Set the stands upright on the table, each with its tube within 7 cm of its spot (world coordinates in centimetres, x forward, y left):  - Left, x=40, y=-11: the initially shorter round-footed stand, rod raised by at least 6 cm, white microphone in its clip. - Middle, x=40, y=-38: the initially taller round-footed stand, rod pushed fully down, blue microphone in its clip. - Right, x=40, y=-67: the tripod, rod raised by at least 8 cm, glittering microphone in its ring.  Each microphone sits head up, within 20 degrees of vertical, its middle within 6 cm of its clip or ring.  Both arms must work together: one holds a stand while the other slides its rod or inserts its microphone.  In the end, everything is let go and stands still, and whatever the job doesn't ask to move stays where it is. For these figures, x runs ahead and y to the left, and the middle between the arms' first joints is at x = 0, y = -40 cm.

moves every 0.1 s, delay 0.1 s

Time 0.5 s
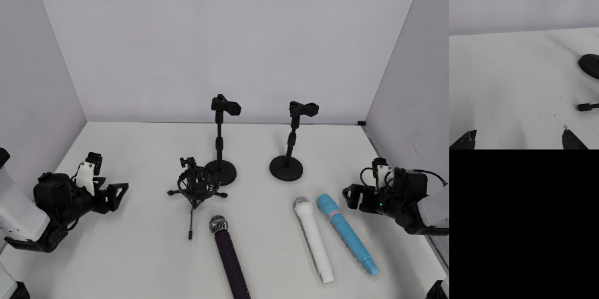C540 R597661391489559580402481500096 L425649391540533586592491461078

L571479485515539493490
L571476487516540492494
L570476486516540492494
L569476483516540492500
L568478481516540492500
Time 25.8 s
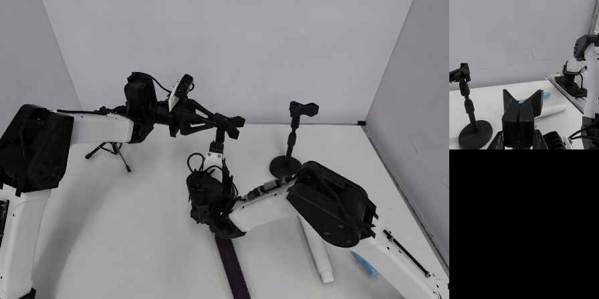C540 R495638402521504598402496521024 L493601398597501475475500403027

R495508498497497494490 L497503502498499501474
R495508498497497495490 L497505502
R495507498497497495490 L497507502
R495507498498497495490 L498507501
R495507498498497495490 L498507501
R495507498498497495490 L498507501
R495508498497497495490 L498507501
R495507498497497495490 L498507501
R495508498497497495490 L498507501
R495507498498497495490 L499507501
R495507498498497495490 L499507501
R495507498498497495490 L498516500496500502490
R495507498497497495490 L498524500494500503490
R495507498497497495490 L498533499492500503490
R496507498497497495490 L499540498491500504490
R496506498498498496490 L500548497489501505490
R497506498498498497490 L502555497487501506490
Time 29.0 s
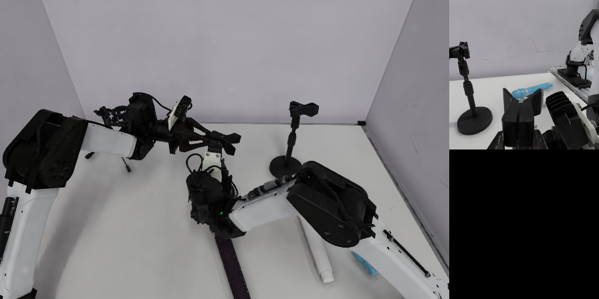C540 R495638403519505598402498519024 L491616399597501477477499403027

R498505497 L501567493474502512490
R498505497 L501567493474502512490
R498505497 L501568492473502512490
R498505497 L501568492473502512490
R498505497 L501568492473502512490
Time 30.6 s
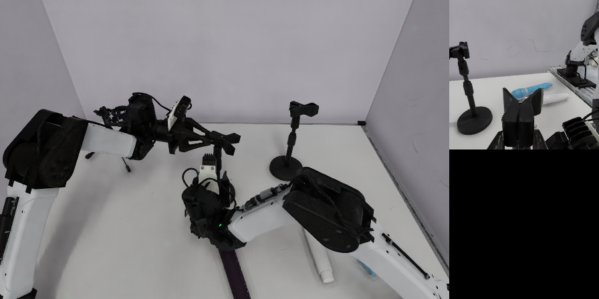C540 R492646395514509599401509513055 L490616399597501476476499403027

R547453470483497507508
R562463477476495507500 L502501499
R572484481469493504505 L502501499
R576501484464492501500 L502502499
R577507490462492499505 L502502499
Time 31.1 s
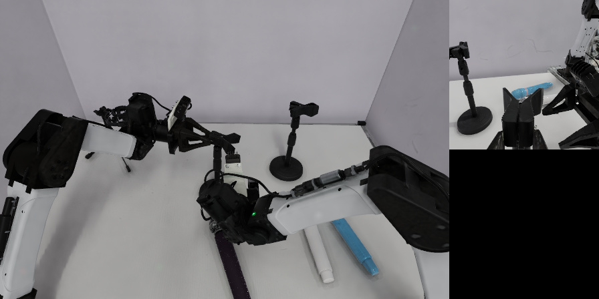C540 R509638380503536593401511499066 L490616399597501477477499403027

R575507491461491499500 L503501499
R572504492461491499500 L502501499
R570503491461490498500
R569505490461488497500
R569507488461487496500 L501502499
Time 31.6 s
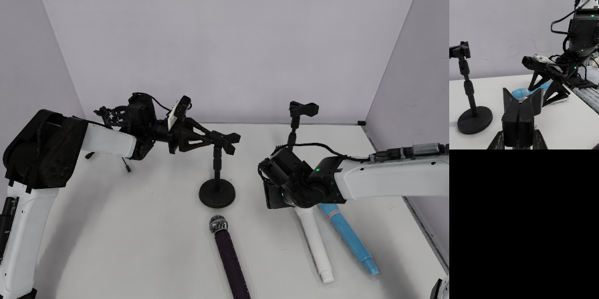C540 R539643377501577564401510488070 L490616399597500477477499403027

R568509488461487497505 L501501499
R566506490462487499505 L501502499
R563504495463488501500 L501502499
R563508497463488500500 L501501499
R542505496474489501500 L501501499
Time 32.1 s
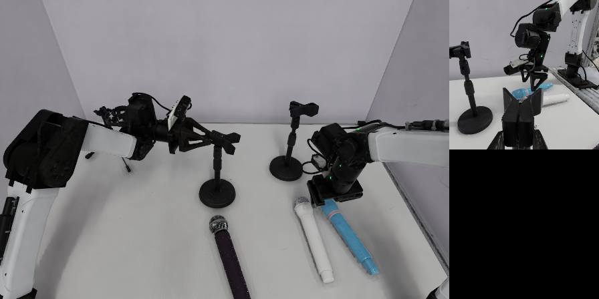C540 R569651374503599516402506480074 L490616399597500477477498403027

R521496496486489502500
R504487499497491503500 L501501499
R498484507503492503500
R499484512505495502500
R499484515506496502500
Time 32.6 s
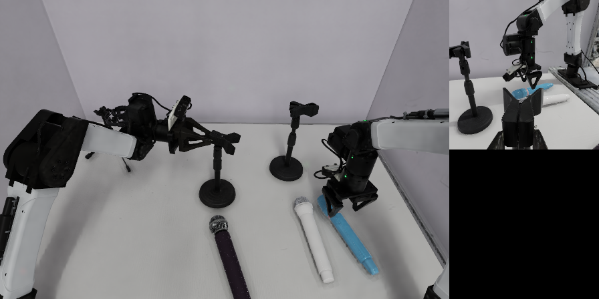C540 R577655370503600494403501474074 L490616399597500477477498403027

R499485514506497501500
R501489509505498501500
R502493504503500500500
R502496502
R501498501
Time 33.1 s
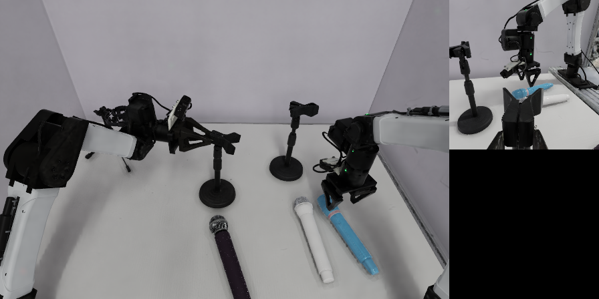C540 R576651373501600499405501470074 L490616399597500477477498403027

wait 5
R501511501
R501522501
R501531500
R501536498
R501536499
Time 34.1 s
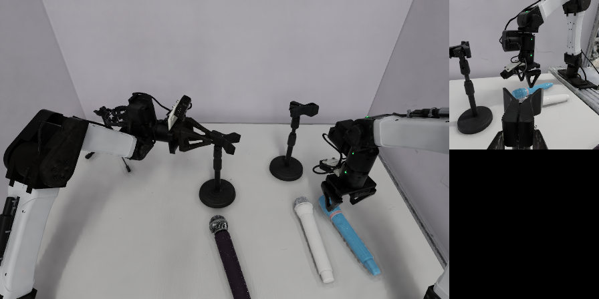C540 R576654373501600500405501470074 L490616399597500477477498403027

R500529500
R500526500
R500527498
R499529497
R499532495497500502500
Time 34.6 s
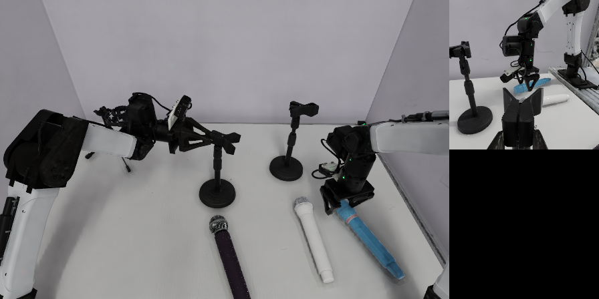C540 R577657374503600502405504470074 L490616399597500477477498403027

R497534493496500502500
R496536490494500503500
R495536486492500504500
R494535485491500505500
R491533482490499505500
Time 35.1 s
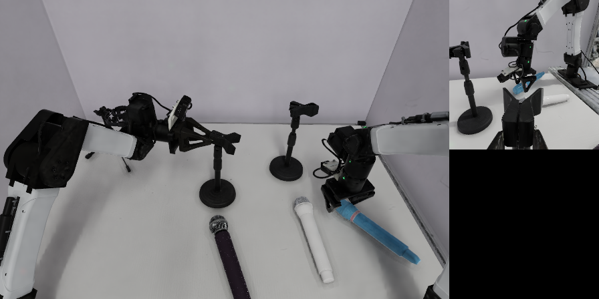C540 R579659378506599508404508472075 L491616399597500477477498403027

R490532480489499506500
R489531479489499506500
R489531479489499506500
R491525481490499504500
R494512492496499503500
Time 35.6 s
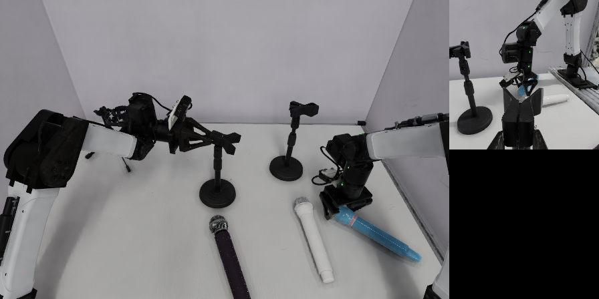C540 R578665374503600500404503472075 L491616399597500477477498403027

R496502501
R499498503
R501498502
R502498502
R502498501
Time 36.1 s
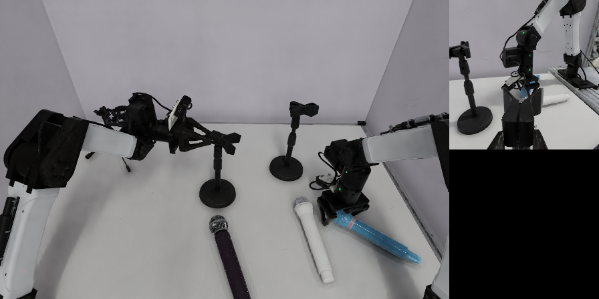C540 R577668372500600498404499471075 L491616399597500477477498403027

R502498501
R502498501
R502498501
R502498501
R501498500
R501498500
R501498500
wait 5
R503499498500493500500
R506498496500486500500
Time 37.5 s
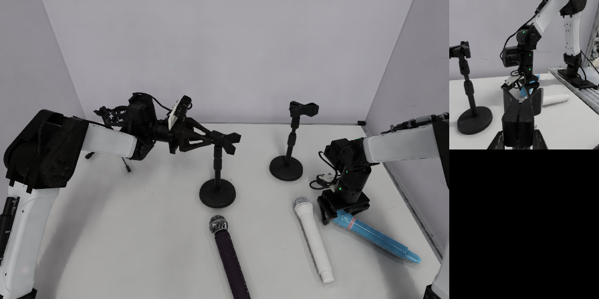C540 R577667373500600499404500471075 L491616399597500477477498403027

R509497495500480500506
R511496496500477500506
R513497496500476500506
R515498496500476500500
R516500494500476500500
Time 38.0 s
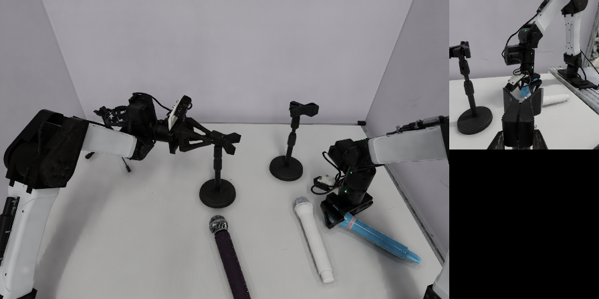C540 R579666371500600500414500450081 L491616399597500477477498403027

R515501495500478500500
R513502496500481500500
R512502497500484500493
R511503498500486500493
R510503498501487500495
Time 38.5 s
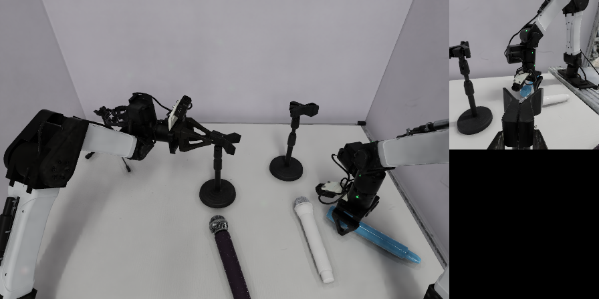C540 R584666368501600498428500431078 L491616399597500477477498403027

R510503499501488501500
R509502500501490501500
R507501502501493501500
R504501504501496501500
R502501503
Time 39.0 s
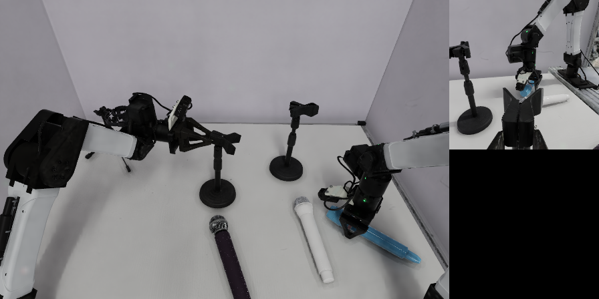C540 R586667366501600498437500423076 L491616399597500477477498403027

R502501503
R502501503
R502501502
R501501502
hold
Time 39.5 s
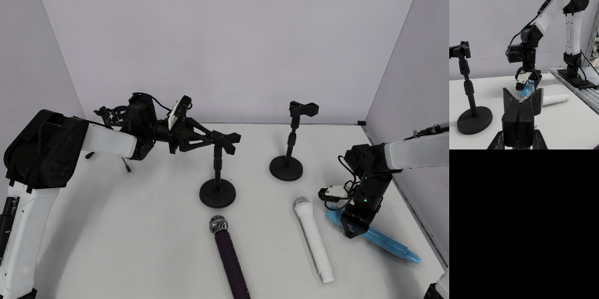C540 R587667367501600499438500422076 L491616399597500477477498403027

hold
hold
hold
hold
R499501499500500500460
R499501500500500500460
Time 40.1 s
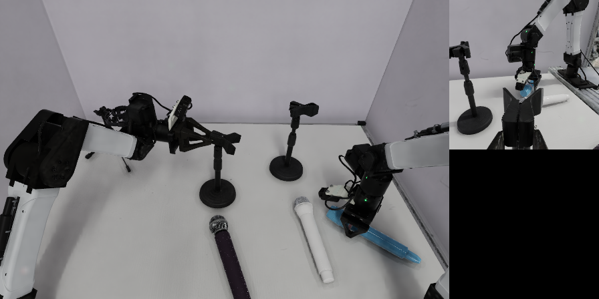C540 R587667367501600500438500422068 L491616399597500477477498403027

R500501499500500500460
R500501499499500500462
R500501499499500500463
R500501499499500500463
hold
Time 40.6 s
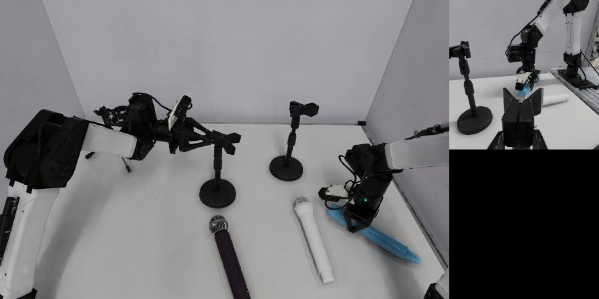C540 R587667367501600500438500422037 L491616399597500477477498403027

R498478500500500501490
R497455500
R484439505507502508490
R471428511514503513490
R456433511520504520490
R446440511521505525490
R438446515523505528490
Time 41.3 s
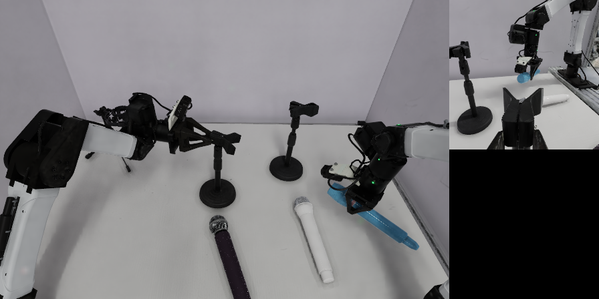C540 R580648370489598514436504423037 L491616399597500477477498403027

R435448519524506531490
R433451522526506532490
R431450526527505533490
R430448530529505534490
R429444534530505535490
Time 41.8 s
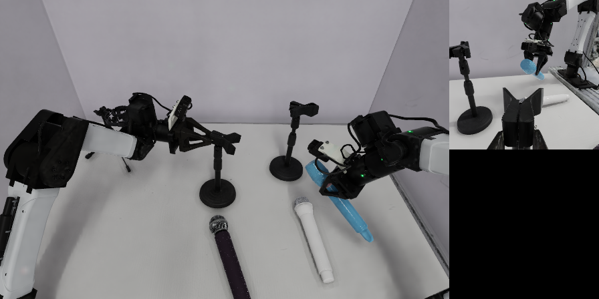C540 R559633373461583539433503426037 L491616399597500477477498403027

R429441538532505535490
R428437541533505536490
R429435544534506537490
R431437547533507537490
R434437547533507537490
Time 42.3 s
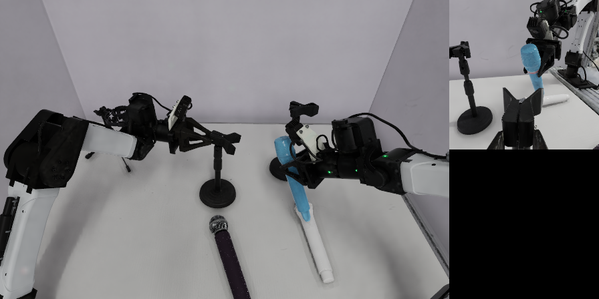C540 R533622383438551560431501427037 L491616399597500477477498403027

R436432545534507537490
R456435534529507531490
R474434523523506525490
R490434514518505520490
R495441510515504516490
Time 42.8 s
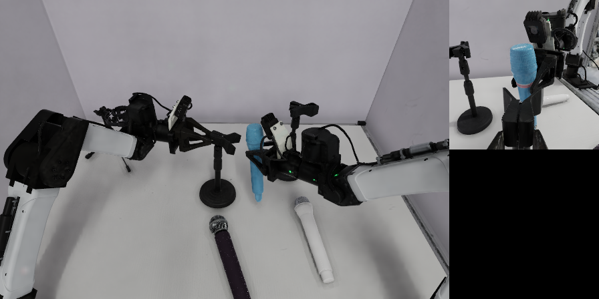C540 R516619393431522569429500430037 L491616399597500477477498403027

R496451507511503513490
R496457506510503511490
R496463504508502509490
R497472502506501507490
R498484499504500504490
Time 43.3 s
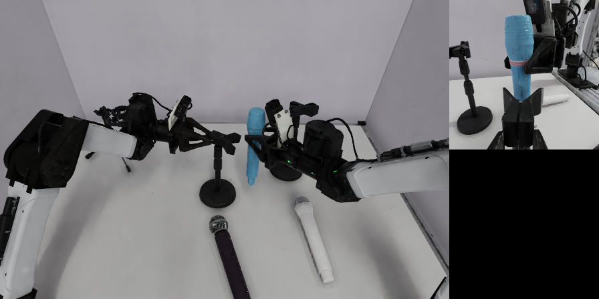C540 R514608396432509573427499432037 L491616399597500477477498403027

R500492498
R500496498
hold
R500502499
R500504500
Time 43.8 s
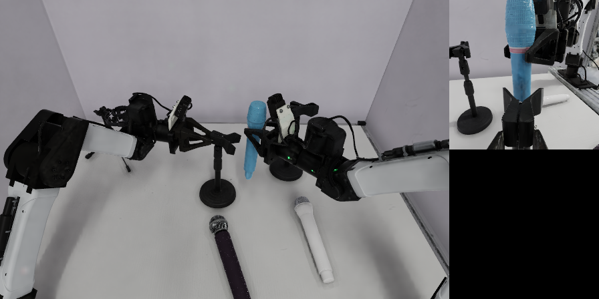C540 R514604396432504573427498432037 L491616399597500477477498403027

R500505500
R500505500
R500505500
R500504500
R500505500
R500504500
R500504500
R501504500
R501504500
R500504500
R500504500
R495504500
R490503500
R484503501
R481502503
R482502507
R485504508
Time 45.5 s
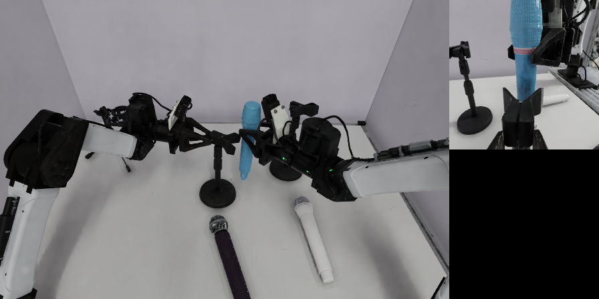C540 R510604394431504572427499431037 L491616399597500477477498403027

R487504508
R491504507
R490503506
R490503506
R488503507
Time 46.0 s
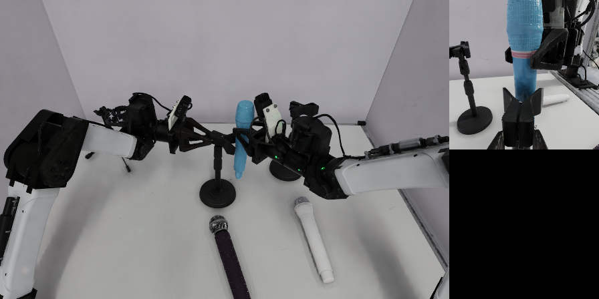C540 R507604396432505573427499432037 L491616399597500477477498403027

R488503506
R491504505
R494504504
R496504504
R496503504
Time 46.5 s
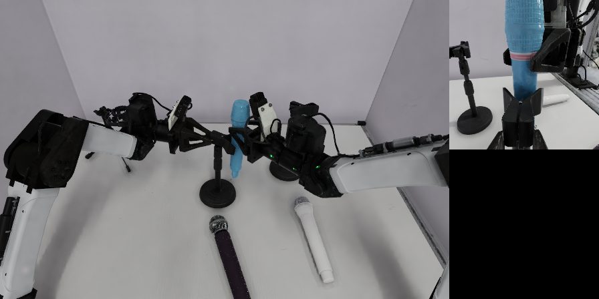C540 R505604397432505573427499432037 L491616399597500477477498403027

R497503503
R498502502
hold
hold
hold
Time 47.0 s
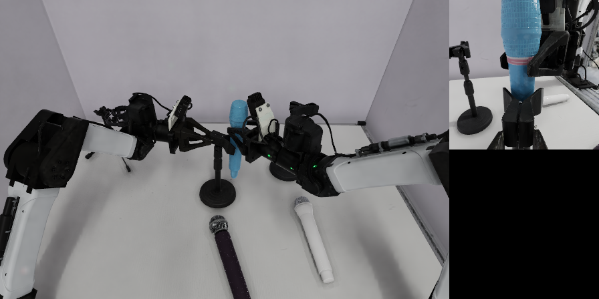C540 R504605398432505573427499432037 L491616399597500477477498403027

L499500500500500500540
L500500500500500500540
L500500500501500500539
L499495500503500499506
L498490501505499498500
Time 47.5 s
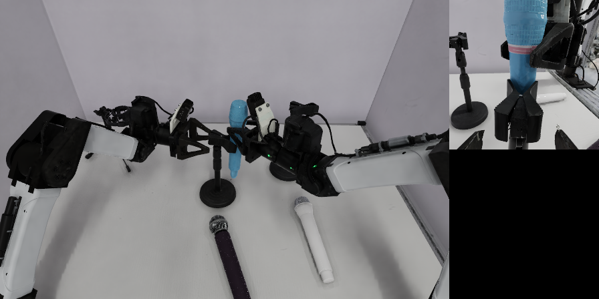C540 R504605398432505573427499432037 L491619399597501476477492403067

L498489501505499498500
L498489501505499498500
L498489500505500498500
L498489500505500498500
L498490500504500498500
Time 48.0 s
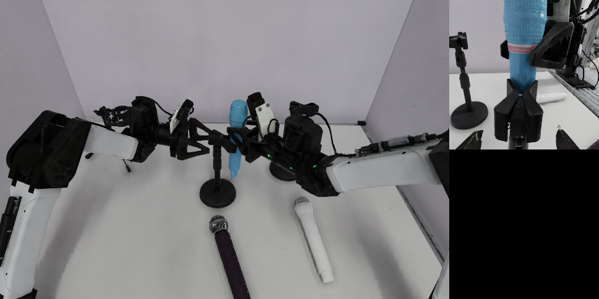C540 R504605398432505573427499432037 L491619399597501476476493403068

L498490501503500499500
L499491501
L499492500
L500493500
L500495500
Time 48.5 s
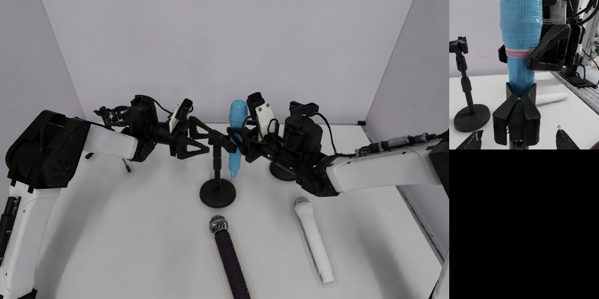C540 R504605398432505573427499432037 L491618399597501476476497403068

L500498501
hold
hold
hold
hold
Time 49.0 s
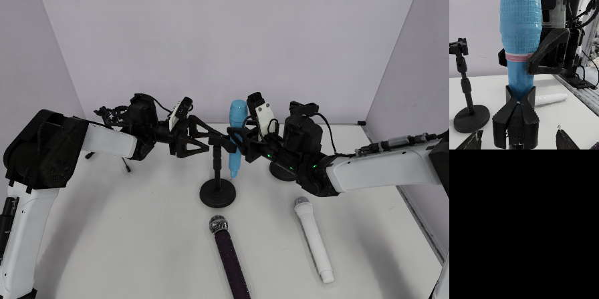C540 R504605398432505573427499432037 L491617398597501476476496403068

hold
hold
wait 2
R500500500500500500520 L496484502501495500505
R500500500500500500520 L492467504501490501505
R514499485500500500528 L494453492501487502507
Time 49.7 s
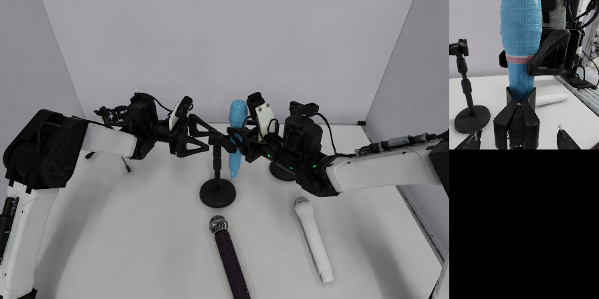C540 R504605398432505573427499432046 L491615399597501477477496403071

R527499471500500500510 L496447481501486503500
R542507467499502500510 L501455466499486504500
R549506470501504501505 L506468459497486505500
R552516491501510502500 L512480452494487506500
R555533507500515501500 L514483451494488506500
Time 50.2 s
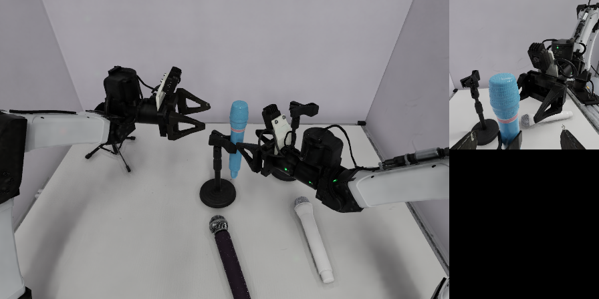C540 R513608388433508573426499432069 L489591388600503492492503400076

R558545522499521500500 L512482453495494506500
R557549528499525500500 L511481453495500506500
R554551532499527500500 L508495471495501505500
R554548533500528501500 L506509487494501505500
R554544535501524501500 L504516500495499504500
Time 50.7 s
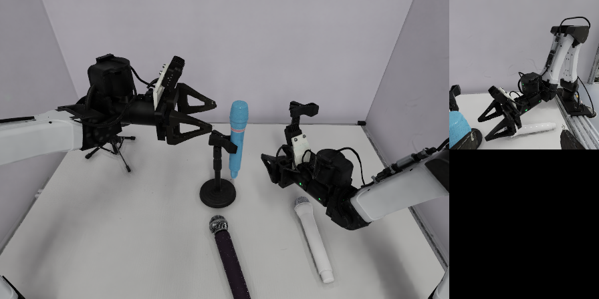C540 R532626398454512588412500453069 L493578369600505494494502400076

R555542536501519502500 L504516504495499503500
R552539539501513502500 L504514503497499502500
R547536541502508503500 L504513503497500502500
R527516529504503503500 L504512502497500502500
R510501514505499503500 L503512502497500502500
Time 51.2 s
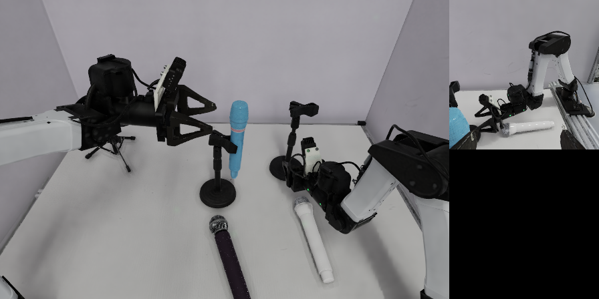C540 R553648413476517596403501476069 L493579369600507495495500400076

R498490501505497503500 L503511501497500502500
R493487499504496503500 L502509501
R494491498503497502500 L501506500
R495494498502497501500 L500503500
R496494499502498501500
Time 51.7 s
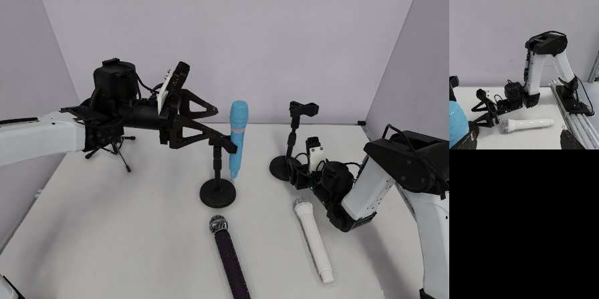C540 R555648416476514596403500476069 L494581369600509496496498400076

R497496499
R498497499
R499498499
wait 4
R498500509
R495501519
R493502526
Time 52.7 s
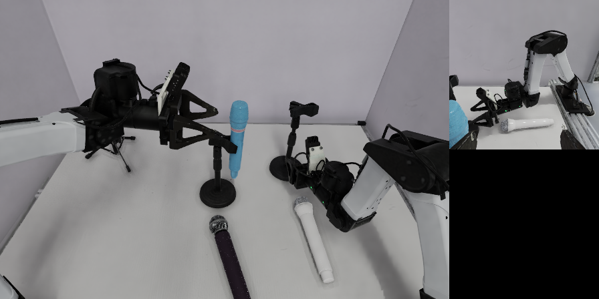C540 R554646416474511596403499474069 L494582369600509496496498400076

R494510526
R498524520494500498500
R501530512492500497500
R502528511492500497500
R502524510493501497500
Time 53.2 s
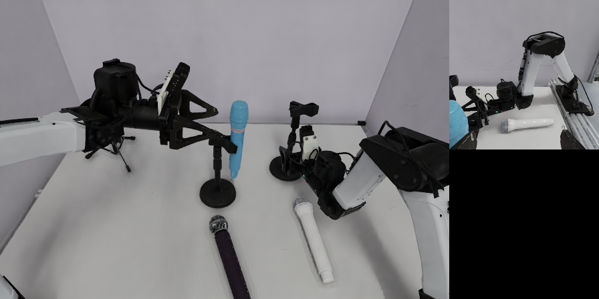C540 R550643424473506596404499473069 L494582369600509496496498400076

R502522512494501498500
R503523512494501498500
R503524512494501497500
R504524512493501497500
R505523510494502498500
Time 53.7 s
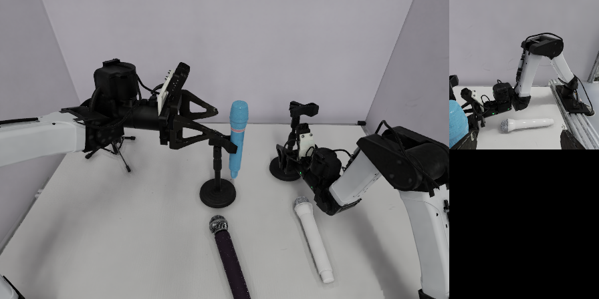C540 R548643428472507596404499472069 L494582369600509496496498400076

R507522507494502498500
R508523505494502498500
R508523504494502498500
R508522504494502498500
R508522504494502498500
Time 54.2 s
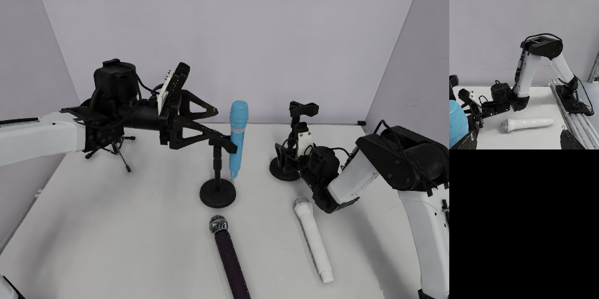C540 R547644428472507596404499472069 L494582369600509496496498400076

R508519503495502498500
R506512502496501499500
R503504501
hold
R499497501
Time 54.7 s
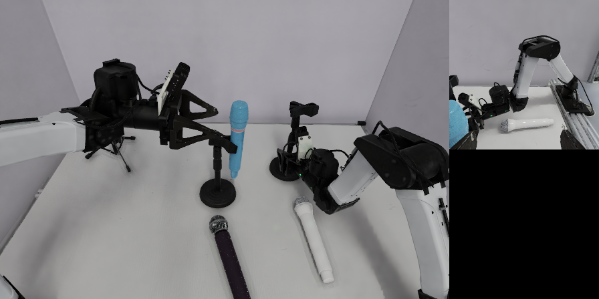C540 R550650429474513596403499474069 L494582369600509496496498400076

R498497500
R499497500
R499498500
R499498500
R499498500
R499498500
R500498500
R500498500
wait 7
R500498500501500500460
R500498500501500500460
